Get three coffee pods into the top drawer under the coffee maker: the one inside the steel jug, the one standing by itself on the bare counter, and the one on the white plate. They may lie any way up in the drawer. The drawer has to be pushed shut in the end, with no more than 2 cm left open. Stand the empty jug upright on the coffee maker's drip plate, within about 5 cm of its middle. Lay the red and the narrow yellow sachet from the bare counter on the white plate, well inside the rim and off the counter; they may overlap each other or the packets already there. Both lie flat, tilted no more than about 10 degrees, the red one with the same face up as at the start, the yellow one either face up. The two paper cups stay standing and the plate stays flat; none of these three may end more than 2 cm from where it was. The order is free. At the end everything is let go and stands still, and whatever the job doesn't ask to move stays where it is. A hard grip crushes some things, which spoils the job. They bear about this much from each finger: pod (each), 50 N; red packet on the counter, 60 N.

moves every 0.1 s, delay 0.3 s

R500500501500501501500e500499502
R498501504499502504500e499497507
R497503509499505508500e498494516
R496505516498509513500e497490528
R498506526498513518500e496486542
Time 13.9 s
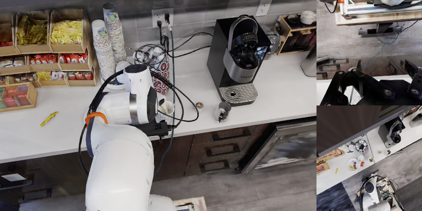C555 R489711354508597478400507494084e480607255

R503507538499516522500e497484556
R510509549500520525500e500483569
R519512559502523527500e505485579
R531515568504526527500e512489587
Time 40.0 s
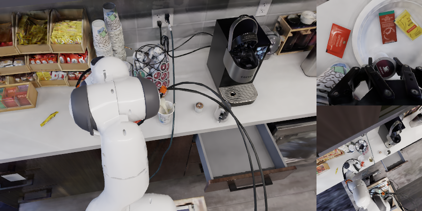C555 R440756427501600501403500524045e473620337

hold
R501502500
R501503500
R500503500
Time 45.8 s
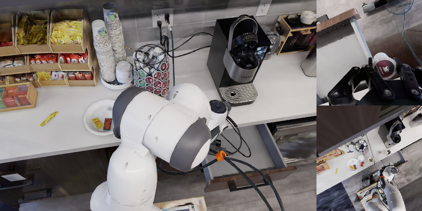C555 R551761370498600499403498524045e500609314

R550525502
R543522503
R544524503
R545526504
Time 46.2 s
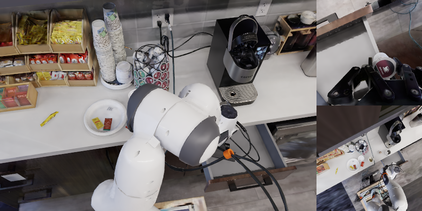C555 R561766368498600499403498524045e506613319

R548528504
R542525504
R542527504
R543529505
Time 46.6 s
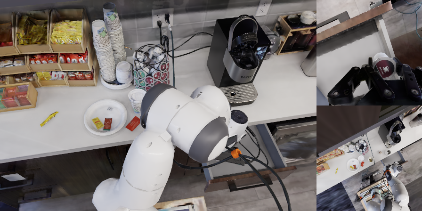C555 R572772367498600499403498524045e513619323

R546532505
R540528505
R540532505
R539535505
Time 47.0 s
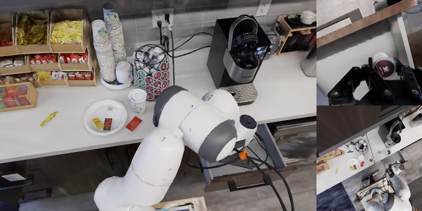C555 R582779365498600499403498524045e521625326

R541538505
R536533506
R531534506
R525532507
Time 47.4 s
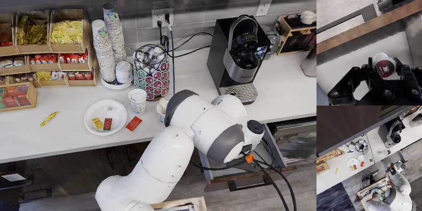C555 R590787364498600499403498524045e528633328

R521530508
R519527508
R517521508
R515518507
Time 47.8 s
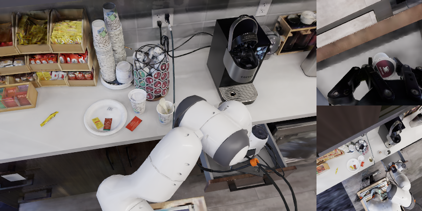C555 R596796363497600499403498524045e533641330

R513515507501500497490
R512513507
R511513507
R510513507501500497490
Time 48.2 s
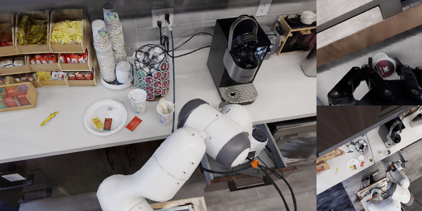C555 R598802363497600499403498524045e536647331

R510513506501500497490
R510511506502500497490
R510508506502500497490
R510505506502499497490
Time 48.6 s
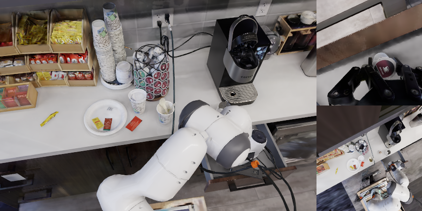C555 R598805363497600498403498524045e537649332

R510503506
R509503505
R508503504
R505503503
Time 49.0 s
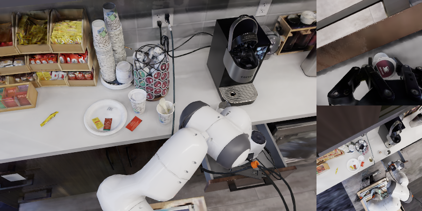C555 R599806364498600499403498524045e537651333

R503503502
R501503501
R500502500
R499502500
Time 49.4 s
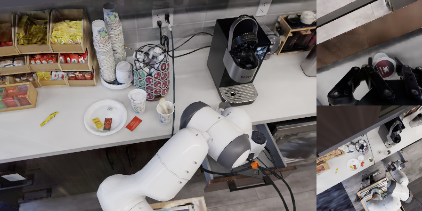C555 R601806365500600500403500524045e538652333

R499502499
R499502499
R499502499
R499502499
R499502499
R499502499
R499502499
R499502499499500501518
R499502499499500501518
R499502499499500501518
R499501499499500501512
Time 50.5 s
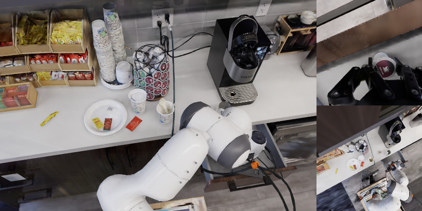C555 R601807365500600500403500523045e538652333

R500497500
R500494501
R500493500
R499494499
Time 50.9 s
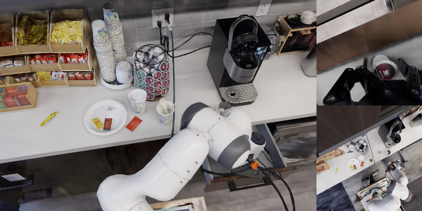C555 R601809365500600500403500523063e538654333

R498494498
R497495498
R497495498
R497495498
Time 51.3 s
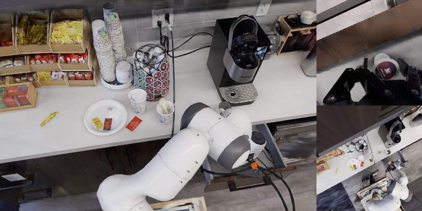C555 R602808365500600500403500523062e538654333

R497479498
R497462497
R493443502500500500506
R488429507500500500506
R479425517500498500513
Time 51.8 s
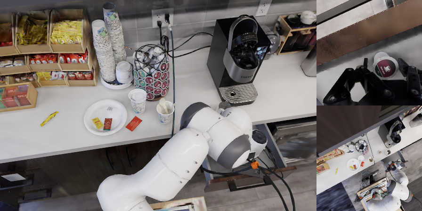C555 R602806366499600500403499523062e537651333

R471427525499496500508
R464433532499495500514
R461440535498493499507
R460446537498493499507
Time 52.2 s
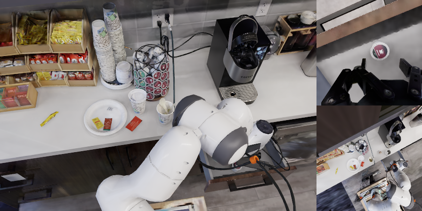C555 R601787370499600501402499522073e531639331

R462449538498492499500
R463451539498492499500
R465452540498492498500
R466453541498492498500
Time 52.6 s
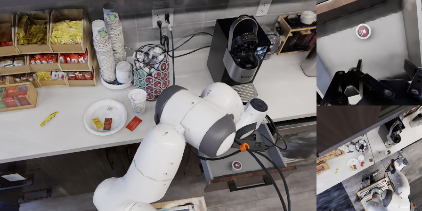C555 R591769383498600501401498514084e519627330

R467454543499492498500
R472461541499493498500
R477468539499494498500
R480474537498495498500
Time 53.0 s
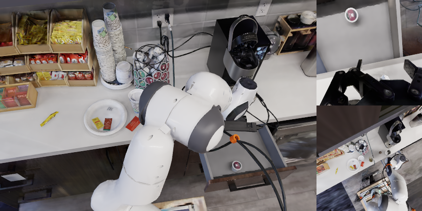C555 R579754396498600501400498505084e511621329

R488485527498497498500
R488490529499497498500
R486492532499497498500
R482492538499496498500
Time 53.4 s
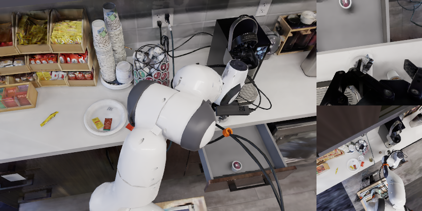C555 R569743408498600501400498498084e505618328

R486495532499497498500
R485502535499497497500
R487510536498497497500
R487514537498497497500
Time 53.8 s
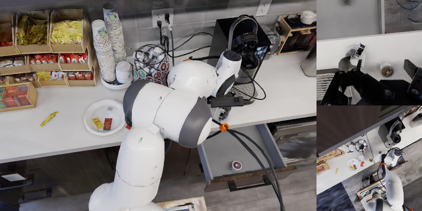C555 R563739415497600501400498494084e503618329

R488516536498497498500
R493520531498499498500
R498522525
R501522520
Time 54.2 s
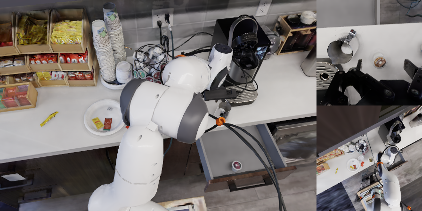C555 R557738423498600501401498490084e501619332

R502521518
R502519517
R502517517
R502516517
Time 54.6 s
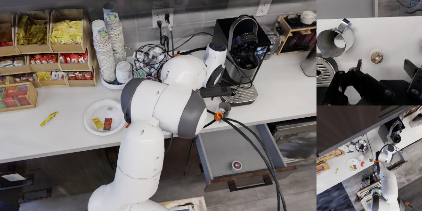C555 R554742428498600500401498489084e501622336

R502516517
R502515516
R503513514
R504512513
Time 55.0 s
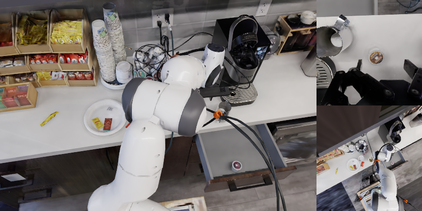C555 R553744430497600499401497489084e502624338

R504510513501501497500
R505509512501501497500
R505509512501500497500
R505509512501500497500
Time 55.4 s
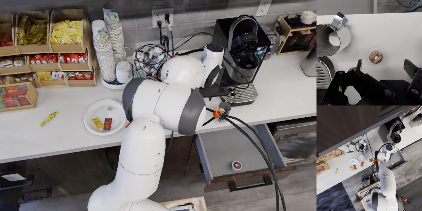C555 R552746430497600499401497489084e502625339

R505509511
R504507509
R503504506
R502501502
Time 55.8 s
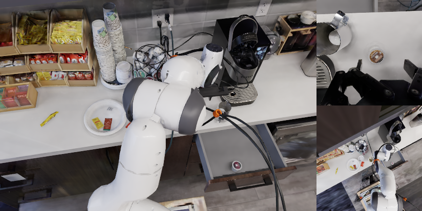C555 R553747432498600499401498489084e502626340

hold
R500497499
R500498498
R499498498
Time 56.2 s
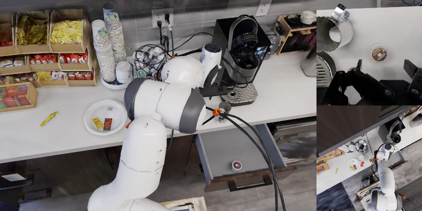C555 R553749434500600499401500489084e502628341

R499498497
R499498497
R499498497
R499498497
R499498497
R500512496
R500525496
R500536496
R501544497
R501545500
R501543501
R501531503
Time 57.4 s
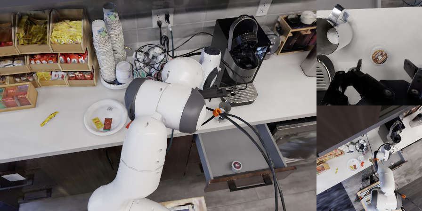C555 R553753433500600499401500489084e503629342

R500519504
R500510505502500502460
R500505506502500502460
R500504506502500502460
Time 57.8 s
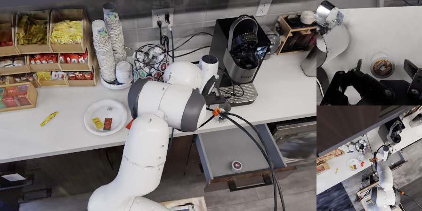C555 R554763431501600498401501489084e504633345

R500504506502500502460
R500504505501500502460
R500504504501500501460
R500504503500500501460
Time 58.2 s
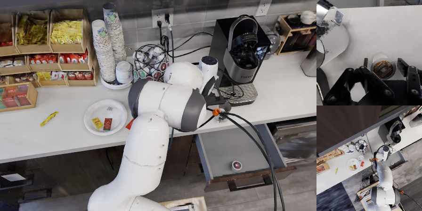C555 R554764432501600499401501489057e504634346

R500504502500499501460
R500504501500499500460
R500504500
R499504499
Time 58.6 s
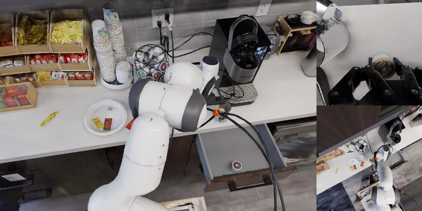C555 R554764433500600500401500490044e504634346

R499504499
R499504499
R499493499
R499481499
R499470498
R499460498
R498462496
R497467493
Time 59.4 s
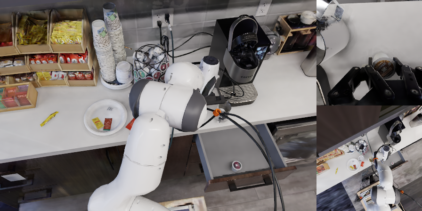C555 R554764434500600501401500489044e505634346

R497475491
R497481489
R497484489
R497484489
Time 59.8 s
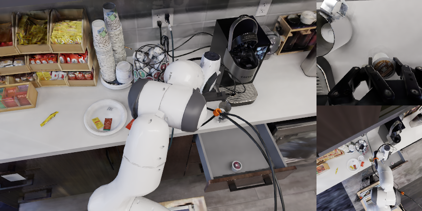C555 R554758436500600502401500489044e504633345

R498485490
R498488492
R498493493
R498498495
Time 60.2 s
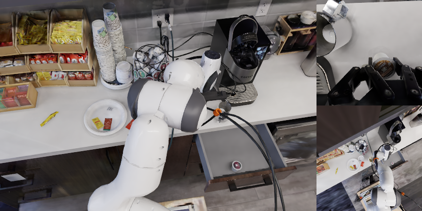C555 R554756435499600501401500489044e504632344

R499502497
R500503499
R502503501
R502502502
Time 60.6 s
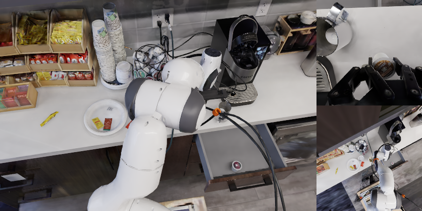C555 R553753433499600500401499489044e503629343

R502501503
R502501503
R502501503
R502501503
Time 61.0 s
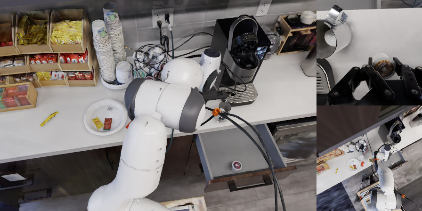C555 R553754432500600499401500488044e502629342

R502501503
R502501503
R504488493
R505476483
R507474469
R506476455
R504481446
R501488456
R502496456
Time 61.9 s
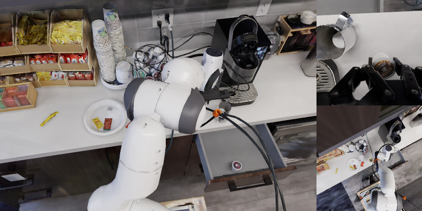C555 R556750429501600500401501490044e502626340

R503503456
R506508452
R504506462
R506509463
